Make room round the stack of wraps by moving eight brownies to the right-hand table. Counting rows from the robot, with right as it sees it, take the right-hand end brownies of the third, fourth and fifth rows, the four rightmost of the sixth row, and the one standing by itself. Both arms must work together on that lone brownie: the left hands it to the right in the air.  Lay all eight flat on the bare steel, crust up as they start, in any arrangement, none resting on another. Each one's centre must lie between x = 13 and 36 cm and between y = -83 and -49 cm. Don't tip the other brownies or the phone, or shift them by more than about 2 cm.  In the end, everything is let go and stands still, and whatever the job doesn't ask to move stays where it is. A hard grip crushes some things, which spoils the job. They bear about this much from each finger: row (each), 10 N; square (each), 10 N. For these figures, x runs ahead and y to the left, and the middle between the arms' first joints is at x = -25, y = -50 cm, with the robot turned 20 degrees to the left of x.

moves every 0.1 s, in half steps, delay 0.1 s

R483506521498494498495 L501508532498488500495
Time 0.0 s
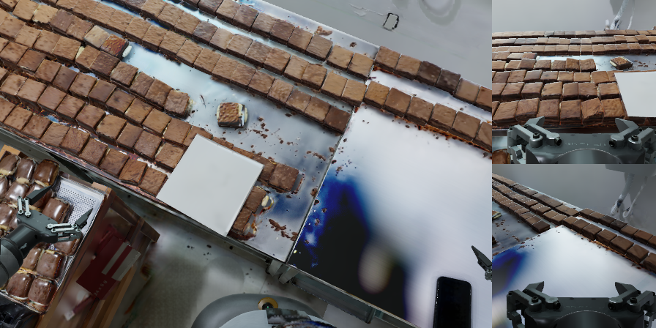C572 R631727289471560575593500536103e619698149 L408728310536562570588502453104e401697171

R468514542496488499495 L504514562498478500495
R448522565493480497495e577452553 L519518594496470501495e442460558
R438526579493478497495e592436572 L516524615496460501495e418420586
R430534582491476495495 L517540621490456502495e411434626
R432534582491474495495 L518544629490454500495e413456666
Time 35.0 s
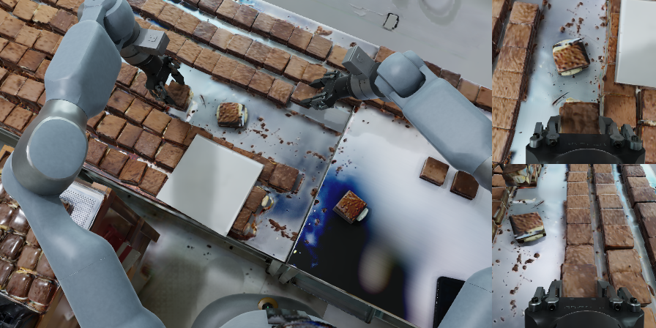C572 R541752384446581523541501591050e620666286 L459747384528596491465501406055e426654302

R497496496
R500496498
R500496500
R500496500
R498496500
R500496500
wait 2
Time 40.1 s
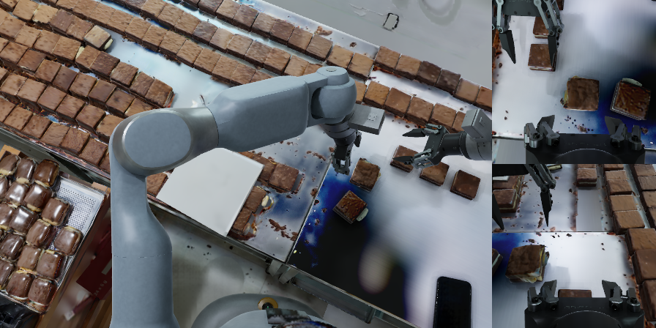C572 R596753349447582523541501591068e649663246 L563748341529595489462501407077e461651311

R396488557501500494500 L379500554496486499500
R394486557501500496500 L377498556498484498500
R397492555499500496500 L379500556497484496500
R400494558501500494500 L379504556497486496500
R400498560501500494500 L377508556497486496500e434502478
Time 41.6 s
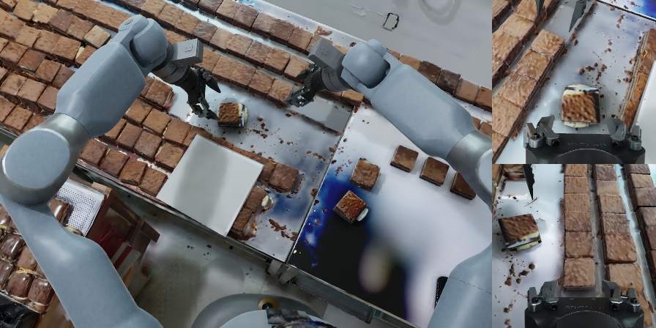C572 R533753388460588525543494590068e607659293 L483752378541591495496496400077e419658300

R498494500
R496496501
R496496499
R496496501
R498496500
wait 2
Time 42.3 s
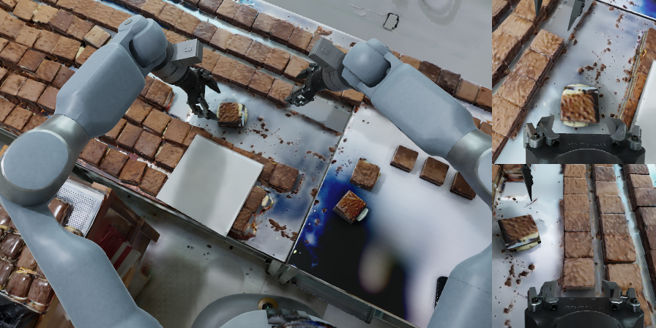C572 R533752388460588525543494590068e607658293 L483753378541591494496495400077e419659300

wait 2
R491520507 L510520498502500500500
R482538515502498500500 L520542497504502499500
R478548514 L523552492
R484546515e464516518 L523546494
R488540516500500498495e466512516 L522536497502502500495
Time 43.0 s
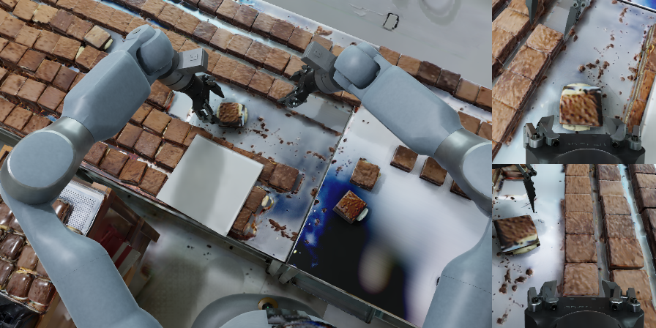C572 R528758390458587525542494591068e603661296 L486760377541591495496497400077e419661301

R492536513499500496495 L520532499502500500495
R497520509500500498495 L514518498500500500495
R503510504500500500495 L508508497500500500495
R505504503500500500495 L504500499500500500495
R504504499500500498495 L504498499500500500495
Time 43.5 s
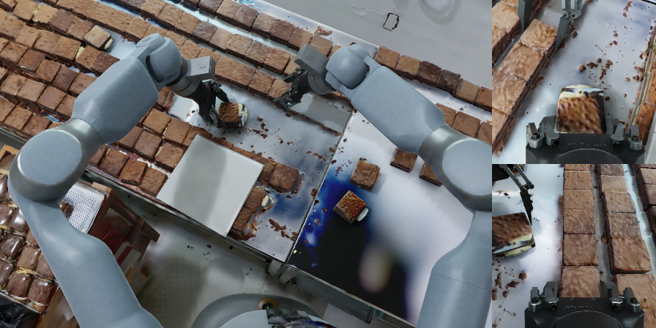C572 R526763392459588525542494591061e598664298 L488765377540591496496498400071e421664302

R504504499500500498495 L504498499500500500495
R502504500500500498495 L504498501500502498495
R502502500500500500495 L504498501500502498495
R502502500500500500495 L502500500500500500495
R502502500500500500495 L500500500500500500495
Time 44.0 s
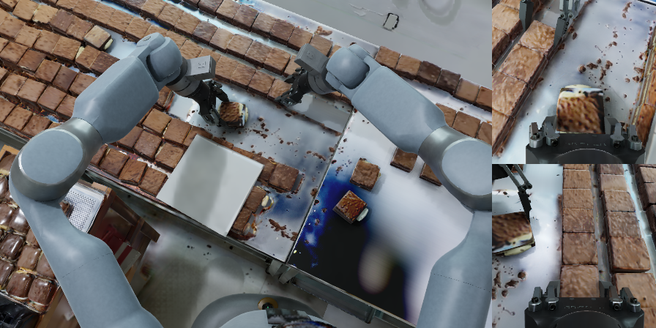C572 R526764392459588525542494591055e598664298 L489765377541591496495497400066e421664302

R502502500500500500495 L500500500500500500508
R502502500500500500495
hold
R500502500500500500508
R502468498 L502468500
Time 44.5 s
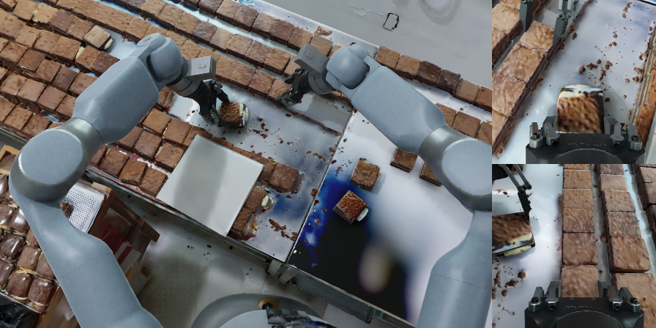C572 R526764392459588525542494591052e598663298 L489765377541591496495498400066e421663302

R506436497 L504434497
R510420498 L514422498
R514426496 L521434493
R507460495 L515466492
R500482498 L506488497
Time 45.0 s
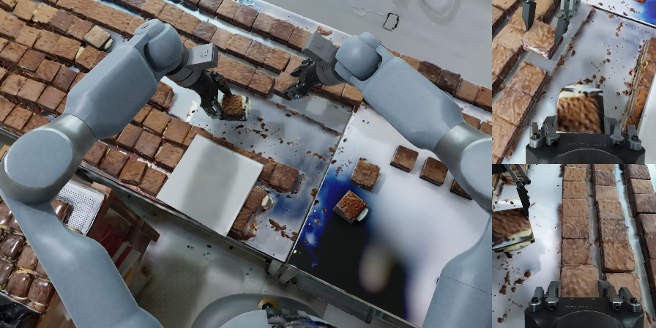C572 R530751391460588525542494591052e601657295 L491752376540591496495498400066e420658301

R494494499e496490499
R496494499e496490499
R496492503
R494492503
R496494501
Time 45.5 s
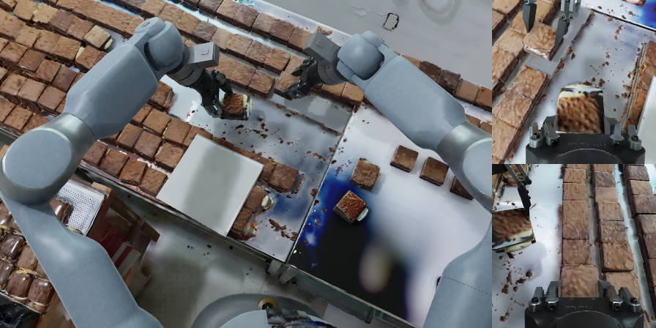C572 R530751391460588524542494591052e601655295 L492751376541591496495498400066e420657300

R498496500
hold
hold
hold
R525498482 L519498491500504500500
R553496465 L536496482500508500500
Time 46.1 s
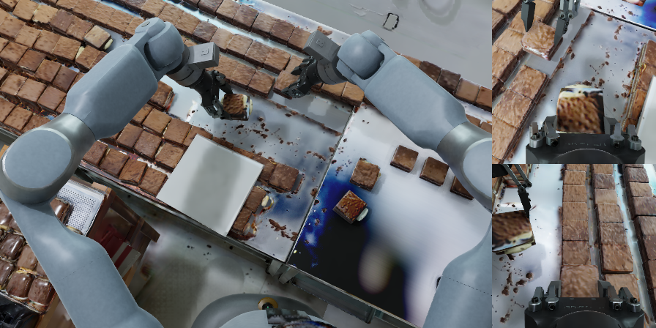C572 R530750390459588525542494591052e603654294 L492751376540591496495497400066e421657301

R589498447 L560492470502516500500
R601498433 L572490466502518500500
R605502425500498500500e582468430 L581488461502520500500
R601502423e576472427 L583488459502520500500
R605508423 L583488461500520500500
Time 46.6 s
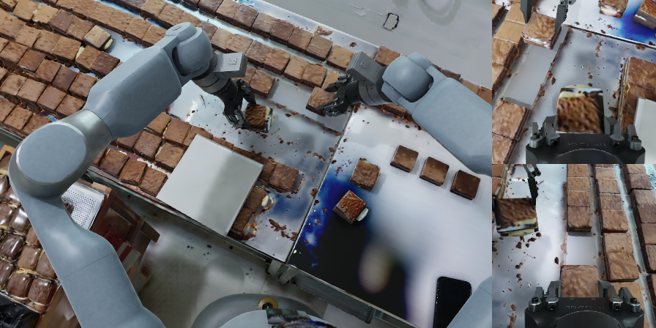C572 R553749376459588525541493591052e621649280 L508750367539591490481497402066e426655303

R603512423498498500500 L583488461500520500500
R602518425 L583488459502520498500
R602520427 L581490459502520498500
R585536438 L575490462500520500500
R569548449498498500500 L569492465500518500500
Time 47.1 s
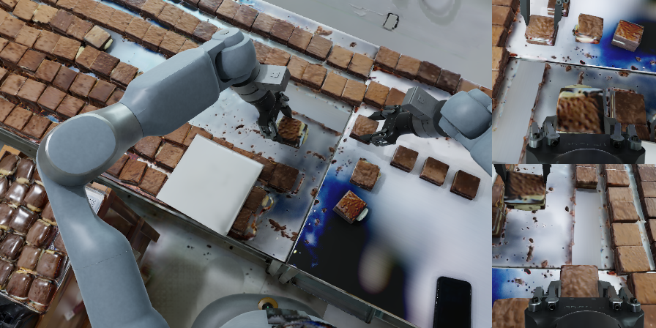C572 R580753358459588525541493591052e638648262 L528748357537591483464497407066e437654307

R539552465 L549494480500512498500e528508510
R523552482e515530492 L534494486500508498500e517510507
R511530492e510522496 L517496495
R506510499 L508496499
R506504499
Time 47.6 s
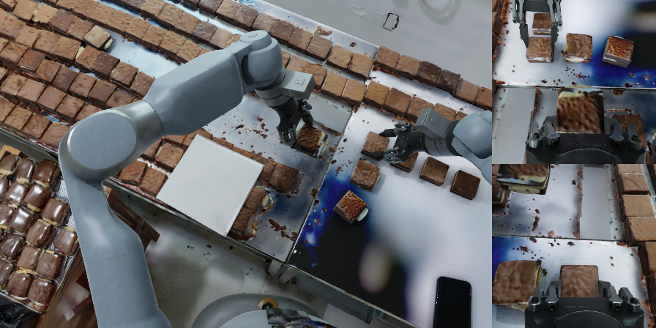C572 R586763352458588523539494592052e642653257 L538747352536591480456497410066e443654309

R506504499
R506504499
R506504499
R506504499
R504502499
R504502499
R504502499
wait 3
R502500500500500500516
R500500500500500500516
R489472498500500500512
R477442498
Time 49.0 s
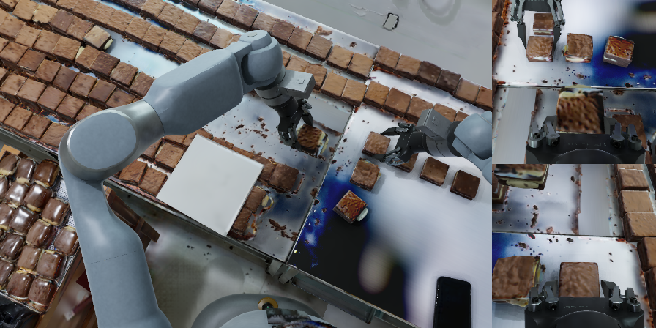C572 R588763352460589523540494591066e642653257 L538747353536591480456497410066e443654309

R446420492503498506511
R423416486502498510511
R399424478500496512508
R389432477500498512500
R386442473498496512500
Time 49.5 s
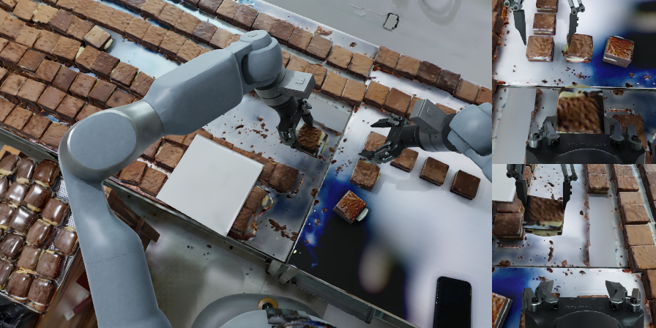C572 R573746349455586523541497591078e643648253 L538747353536591480456497410066e443654309

R388442473498496512500
R416456479499498508500
R434466482501496506500
R464482490e487478506
R483488497e490480504
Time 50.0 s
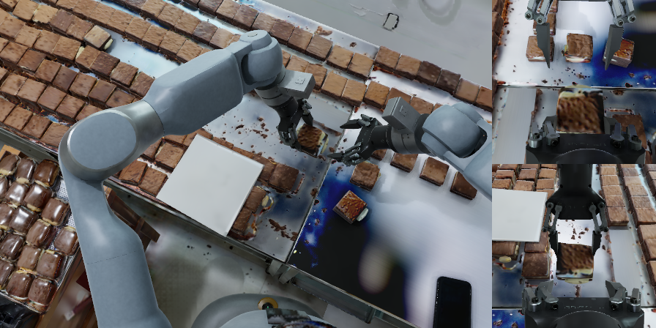C572 R554736344448583522541501591078e641645255 L538747353536591480456497410066e443654309

R496494499
R494496499
R494496499
R494496499
R494496499
R494498499
R496498499
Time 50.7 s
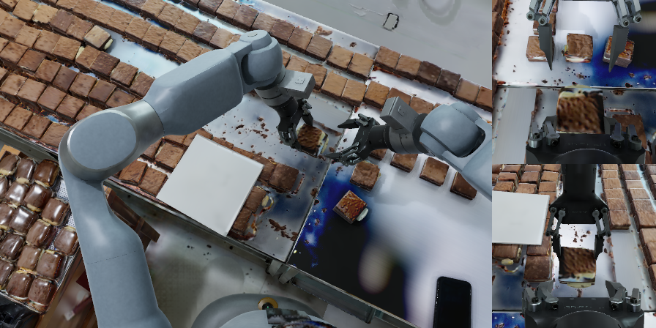C572 R552735344448583522540501592078e640643255 L538747353536591480456497410066e443654309

hold
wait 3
R489518506
R477536510
R475546510
R480540511
